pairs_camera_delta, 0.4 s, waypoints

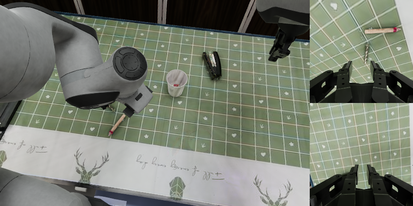R 335 -140 711, 2 47 88, -31 84 -44, 17. L -129 -24 806, -25 16 96, -63 73 -29, 36. Camera 812, 0 -46 -89

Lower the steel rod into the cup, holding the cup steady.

R: position x=-2 y=-2 z=-2 rotation rx=+0.6 ry=-0.9 rz=+0.5 grip=+1 | L: position x=-11 y=+6 z=+19 rotation rx=+5.4 ry=-9.7 rz=+6.0
